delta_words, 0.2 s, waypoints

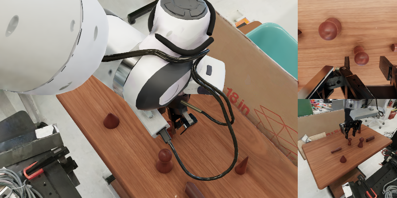R 44 692 379, -2 100 0, -57 -1 82, 53. Camera 769, 0 85 53, 100 0 0

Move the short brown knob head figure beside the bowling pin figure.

R right 3 down 30 away 1 tipright 1 open 1
